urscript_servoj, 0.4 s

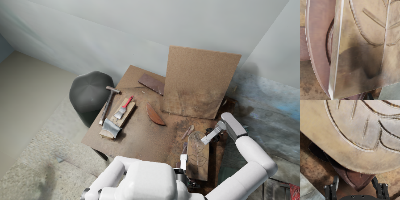R joints 87 55 -124 -67 -3 -26 53, 438 -408 51, 0 0 -100, 78 63 0, 70. L joints -35 -8 95 -90 -130 -7 66, 104 -253 43, -10 -44 -89, 2 -90 44, 69. Camera 18 25 1260, 49 1 -87, 7 -100 2
servoj([1.5099, 0.9648, -2.1560, -1.1692, -0.0558, -0.4557, 0.9190]) # right
rq_move(2) # right
servoj([-0.6131, -0.1387, 1.6608, -1.5679, -2.2714, -0.1272, 1.1480]) # left
rq_move(5) # left

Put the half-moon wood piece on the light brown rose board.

servoj([1.5692, 0.9820, -2.1466, -1.1755, -0.0471, -0.4950, 0.9790]) # right
rq_move(0) # right
servoj([-0.6261, -0.1022, 1.6526, -1.6863, -2.2749, -0.1726, 1.2170]) # left
rq_move(2) # left
